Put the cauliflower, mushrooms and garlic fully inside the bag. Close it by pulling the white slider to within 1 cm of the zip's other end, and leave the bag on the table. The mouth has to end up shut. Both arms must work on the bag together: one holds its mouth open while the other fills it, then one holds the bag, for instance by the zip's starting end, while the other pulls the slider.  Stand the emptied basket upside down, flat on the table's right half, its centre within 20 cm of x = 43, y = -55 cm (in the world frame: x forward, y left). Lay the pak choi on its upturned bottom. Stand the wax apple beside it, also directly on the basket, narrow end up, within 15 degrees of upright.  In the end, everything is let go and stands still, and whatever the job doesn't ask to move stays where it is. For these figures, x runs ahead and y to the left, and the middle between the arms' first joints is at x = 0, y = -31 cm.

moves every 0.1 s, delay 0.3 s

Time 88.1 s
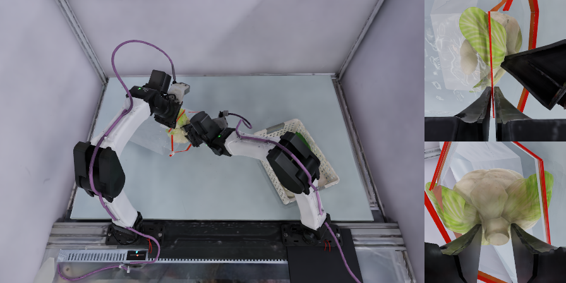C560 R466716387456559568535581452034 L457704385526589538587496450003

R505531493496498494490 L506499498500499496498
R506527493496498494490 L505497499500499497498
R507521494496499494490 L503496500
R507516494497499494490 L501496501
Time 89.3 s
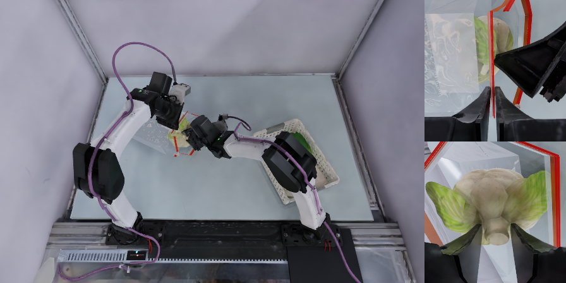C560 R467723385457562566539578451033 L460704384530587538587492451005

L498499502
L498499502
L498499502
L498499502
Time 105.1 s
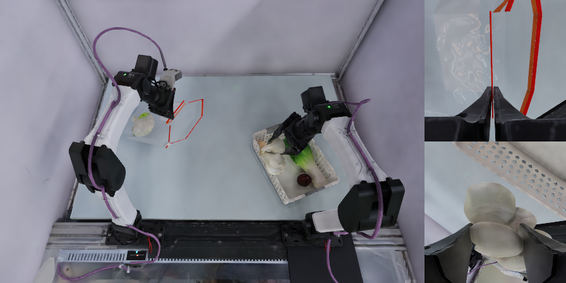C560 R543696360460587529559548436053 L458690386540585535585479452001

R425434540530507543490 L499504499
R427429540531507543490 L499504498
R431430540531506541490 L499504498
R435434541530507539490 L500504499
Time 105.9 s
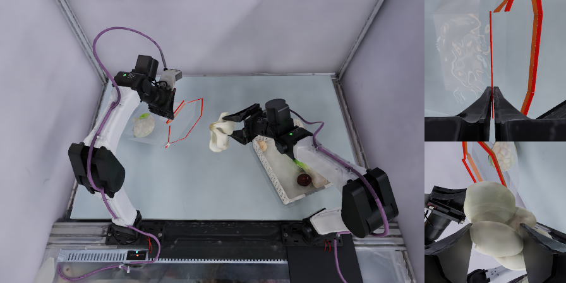C560 R500687376426538555510588453053 L458690386540585535585480452001

R472453524523505524490
R486445516520504519490
R496434510519503516490
R499432507519502514490
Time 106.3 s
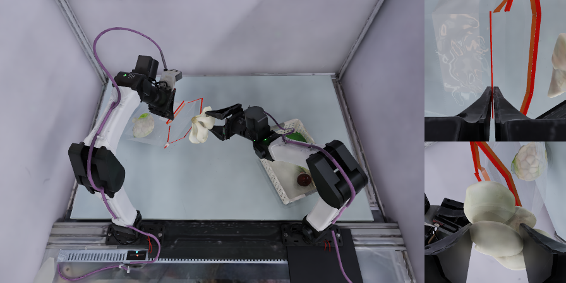C560 R486695385424522562493591459053 L458691386540585534585480452001

R500439505517501512490
R500444504515501511490
R500450503514500510490
R501460500511500507490
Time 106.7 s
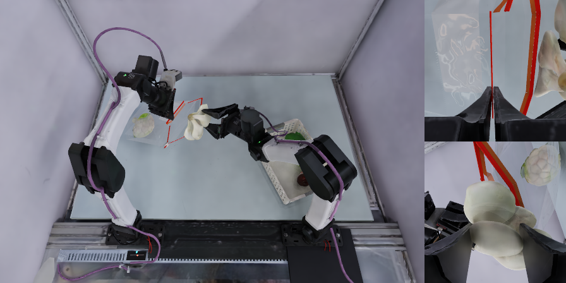C560 R485691387425515564488592464053 L458691386540585534585480452001

R502473499507500505490
R501487498503500502490
hold
R499507501
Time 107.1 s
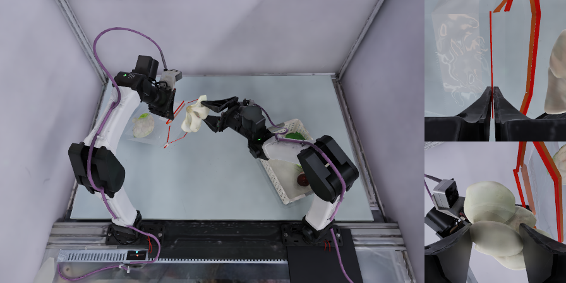C560 R485678387424500565479595475053 L458691386540585534585480452001

R500508501
R500508501
R496517504500500502490
R493527507502500505490
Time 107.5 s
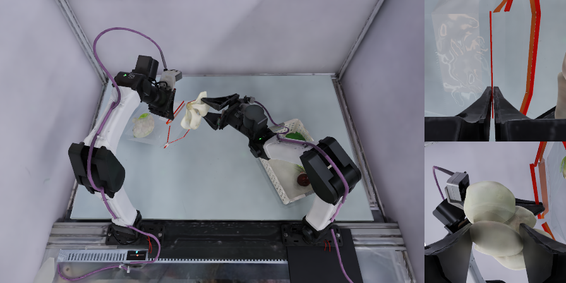C560 R485676387424499565478595476053 L458691386540585534585480452001

R491537509502500505490
R491546510501500504490 L500500500499500500499
R494543505499500501490
R496536501499500498490
R497532498496501492490
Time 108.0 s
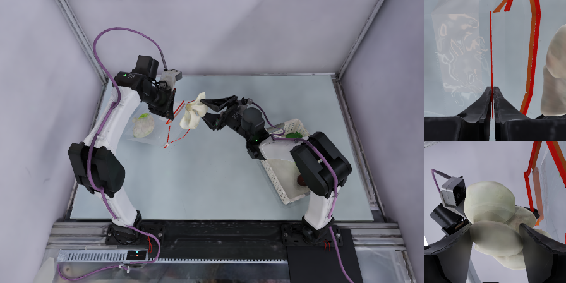C560 R483686391425496565475594478053 L458691386540585534585480452001

R497534497492501487490 L500500500500500501499
R496538497488502481490
R496539496486502476490 L500500501501500502499
R497535496486503473490 L501500501502500503499
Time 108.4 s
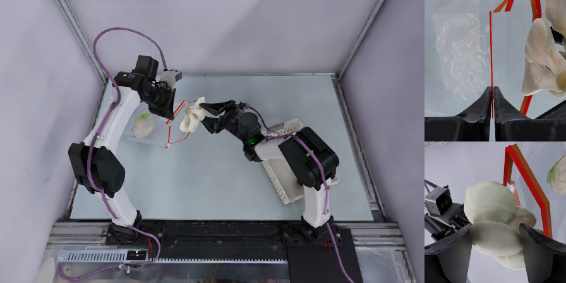C560 R482691392425499566477594476053 L458691385539585534586480452001

R498538495485504470490 L503501500502500503499
R500545493484505468490 L503502500503500504499
R503551491483506467490 L504504499503500504499
R505556489483506466490 L505505499504500504499
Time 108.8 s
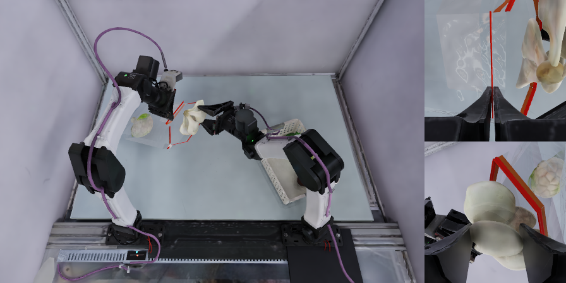C560 R481694392429518568492594467053 L458691385536586535586483452001

R507557488483506466490 L506504499505500504499
R507560488483506465490 L507504499506499504499
R506562488483507465490 L507504499507498505499
R504564489485506468490 L508507498508498505499
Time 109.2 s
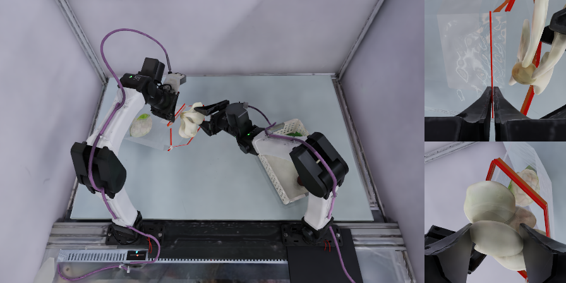C560 R479699392439539569510590458053 L459694384532588534586488450001

R504567490486505471490 L509508498508498504499
R504568489488504475490 L514507495506499502499
R506560488489502479490 L516500496505500498499
R504555487491501484490 L519498495504501496499
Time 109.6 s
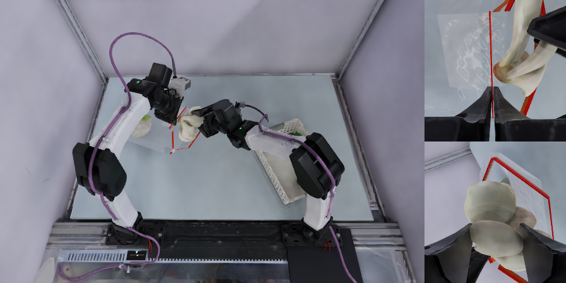C560 R478705392453555569524583450053 L459699384522590538588499452001

R503554487492499487490 L522496494504502494499
R502554487493499489490 L523497493504503493499
R500554487493498490490 L524497492503503492499
R499553487494498492490 L525495491503504491499
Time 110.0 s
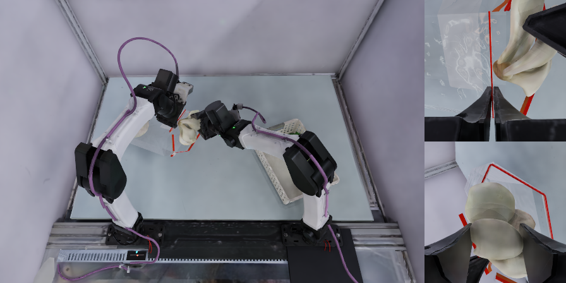C560 R478709392458558570527581448053 L459702383516590541589505454001

R498553486494498492490 L527495490503504491499
R498552486494498493490 L529495489502505490499
R499550485494498492490 L529492489502505490499
R500547485493498493490 L529490490501506489499
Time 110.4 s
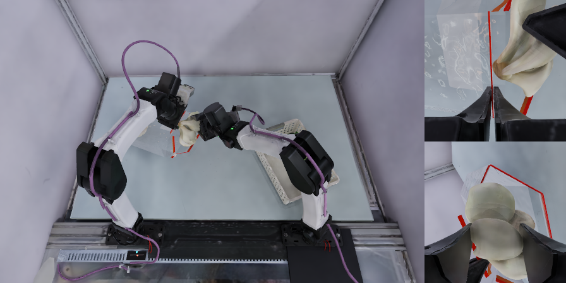C560 R477711392459558570527581449053 L458704383513590542589508456002

R501545485493498493490 L530489490501507488499
R501545485493498493490 L530489490501507488499
R501545485493497493490 L530489490501507488499
R501545485493497492490 L530489490501507488499
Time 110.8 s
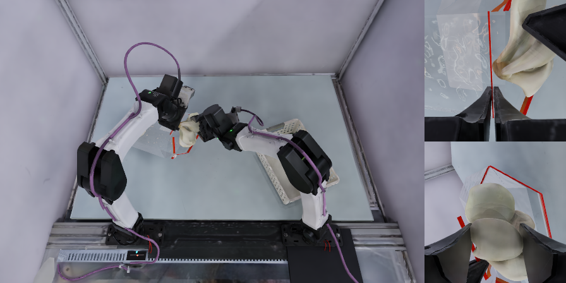C560 R477712393459558571527582449053 L458705383511590543590509457002

R501545485493497492490 L530488490501507488499
R501544485493498492490 L530489490501507488499
R501544485493497493490 L530489490501508488499
R501544484493497493490 L529489490501508488499
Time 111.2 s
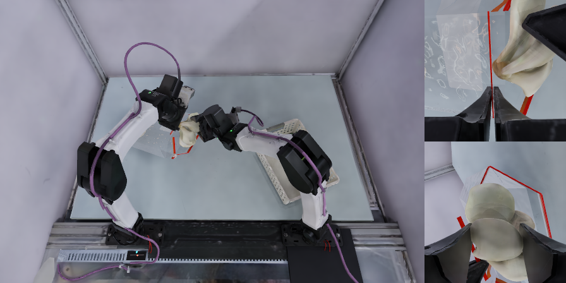C560 R477713393459558571527582449053 L458705383511590543590509457001

R501544484493497493490 L529489490501508488499
R501544485492497492490 L529489490501508488499
R500544484492497492490 L529488490501508488499
R501544484492497492490 L529489490501508488499
R503539483493499494490 L529489490501508488499
R506535482493500495490 L529489490501508488499
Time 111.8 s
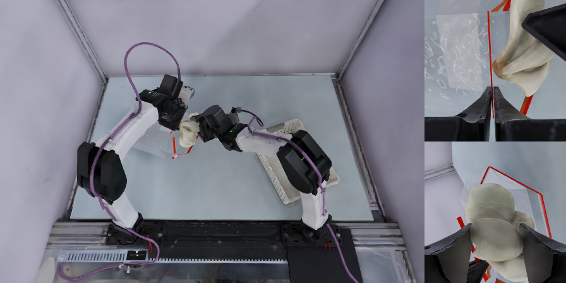C560 R477713393459557571527582449053 L458705383511590543590509457001

R509531480494502496490 L529489490501508488499
R512526479494503496490 L529488490501508488499
R514521479495504496490 L529488491502508488499
R514516480495504497490 L526488492502507488499
R513513481496504498490 L522490495501506489499
R513511483496504499490 L520492497501505490499
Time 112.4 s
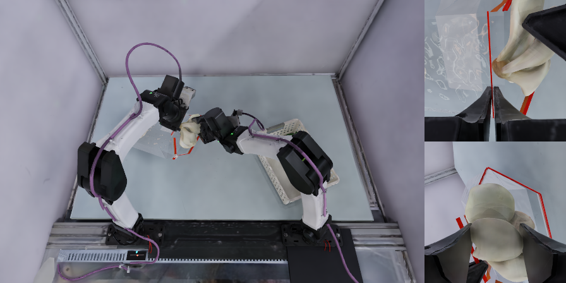C560 R479713391461557573524582449053 L460705382512590543589509456002

R512509484497504500490 L517495499500505492499
R511506484497504500490 L513497500500504494499
R506508485497503500490 L509499500500503495499
R502509487497501500490 L506501500499502497499
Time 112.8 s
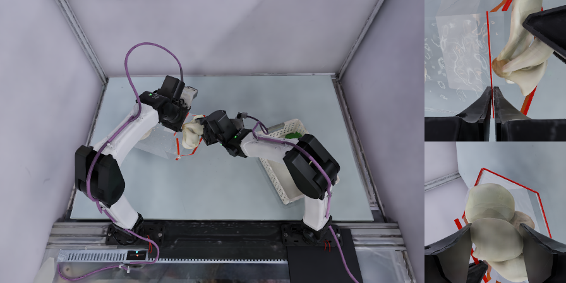C560 R482711389464556575520583448053 L463702381518588544589504454002

R499511487497499500490 L502503500
R497511487497498500490 L501503500
R497511487497498500490 L501503500
R496511487497498499490 L500503500
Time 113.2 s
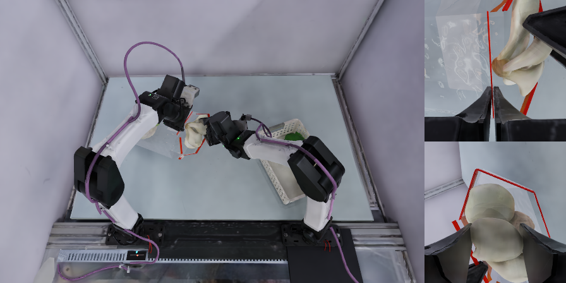C560 R485710389467556576517583447053 L465701381523587544588501452002

R496510488498498499490 L500503500
R496509490498497499490 L499503500
R496508491498497499490 L499503501
R497508492498496498490 L499503501
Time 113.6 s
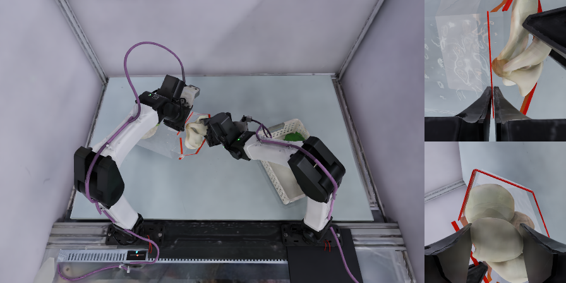C560 R485711388468556577515583446053 L466701381524587543587500451002

R497507493498496498490 L499503501
R497506494498496498490 L499503501
R497506495498497498490 L498502501
R498505495498497498490 L498502501
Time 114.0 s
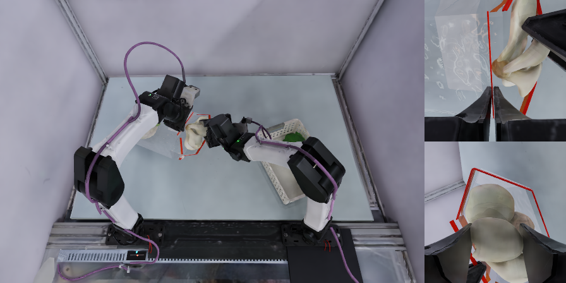C560 R485711387468555577515583446053 L466701381524587543587500451002

R498505495498497498490 L498502502
R499504497 L498502502
R501502501 L497502502
R504500505 L496502503501498502498
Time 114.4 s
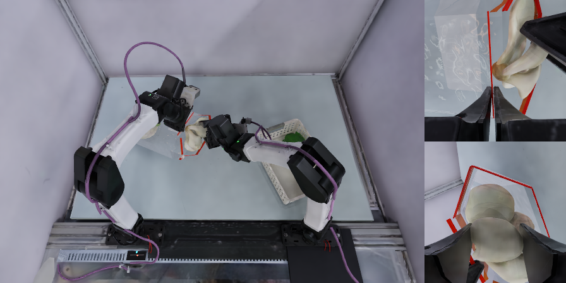C560 R484712385466557575518582446053 L466701380525587542587499450002

R505499506 L495502503501498503498
R505499506501503500490 L495502503501498503498
R504499506501503500490 L495502503501498503498
R504499506501503500490 L495502503501498503498
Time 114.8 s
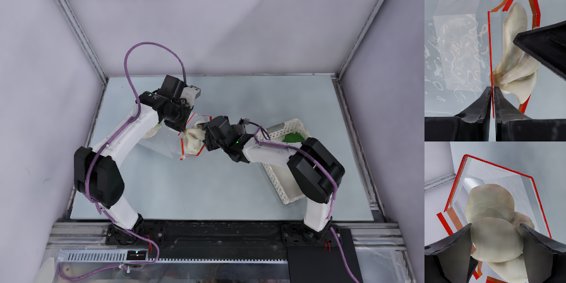C560 R483713384464558573520581445053 L467701380526587542586498450002

R504499506 L495502503501498502498
R503499505 L495502503501498503498
R503499505 L495501502501498502498
R502499504 L495501502
R502499504 L494501502
R502498504 L494501501
R498504505501501500490 L495501501
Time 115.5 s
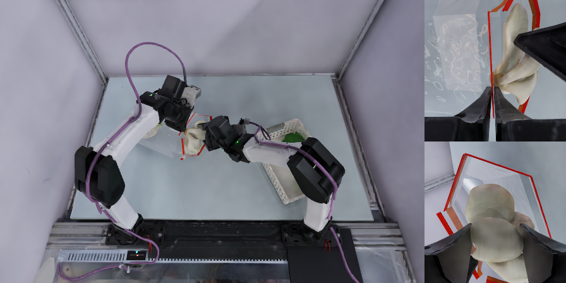C560 R483713384465558573520581445053 L467702380526587542587498450002

R494510505500499499490 L495501501
R490515506499498498490 L495501501
R488517507499497497490 L496501499
R487517506498496496490 L497501498
R487512506499495496490 L498501498
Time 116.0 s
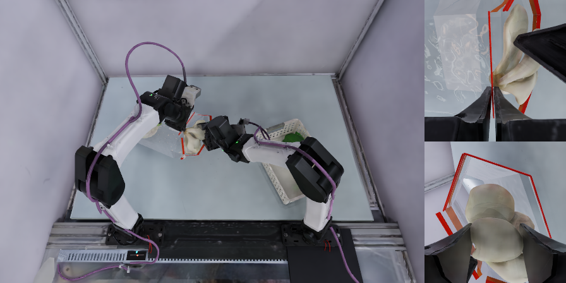C560 R482715385464557574519582445053 L467702381525587543587500451002

R489511504498495496490 L498500498
R492509502498495496490 L498499498
R493508500498495496490 L499500497
R494509501498495496490 L499499497
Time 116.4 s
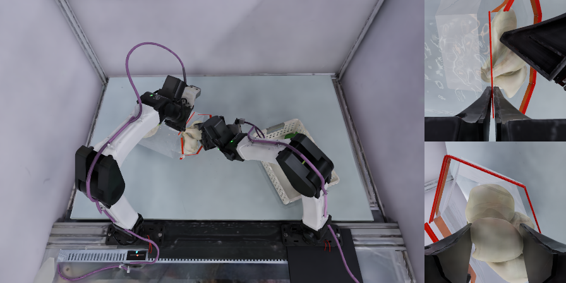C560 R479719388464559573521581445053 L467702381524587543587500451002

R493510501498495496490 L499500497
R493511502497495496490 L499499498
R495511501497496496490 L500499497
R497510500497497496490 L500499497
